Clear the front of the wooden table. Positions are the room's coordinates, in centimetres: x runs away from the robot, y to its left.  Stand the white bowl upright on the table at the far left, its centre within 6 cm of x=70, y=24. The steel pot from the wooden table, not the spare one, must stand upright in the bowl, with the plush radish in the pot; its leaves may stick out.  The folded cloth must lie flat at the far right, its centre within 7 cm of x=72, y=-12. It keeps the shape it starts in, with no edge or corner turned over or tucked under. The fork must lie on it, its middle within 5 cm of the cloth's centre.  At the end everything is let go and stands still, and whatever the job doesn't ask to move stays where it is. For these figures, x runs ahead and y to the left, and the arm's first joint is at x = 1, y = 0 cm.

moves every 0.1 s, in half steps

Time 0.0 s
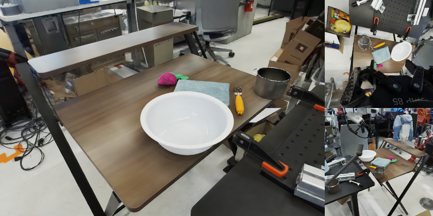C535 R586503375468595496445478419087e647406270

R486518497496502501465
R473536493493506503465
R447570488487510506468
R426596484480516506478
R412618483477520506487
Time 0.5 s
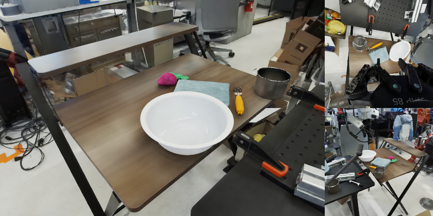C535 R579511373465593491443472423054e643404276

R407628484475522505500
R407632486475522505500
R409634488475522505500
R412634491477520504500
R415636496477518504500
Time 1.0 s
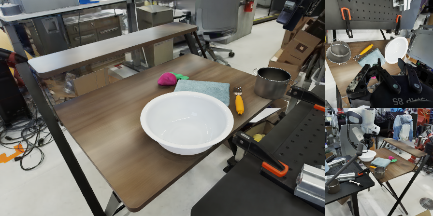C535 R561534366458588480436455438052e626401296

R414634502477518502500
R413634508479518502500
R413634510480516500500
R407632505479514502500
R417612506481510502500
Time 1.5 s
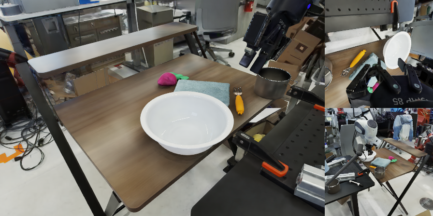C535 R546556363452584473430446454052e597407310

R429592507485508503500
R453560511491506502500
R471530515497504504500
R483508515
R488496512499502506500
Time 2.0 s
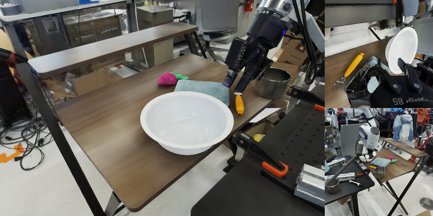C535 R540566363453583470428445458052e583415316

R490492510499502506500
R490492508499502506500
R493496507
R495498503
hold
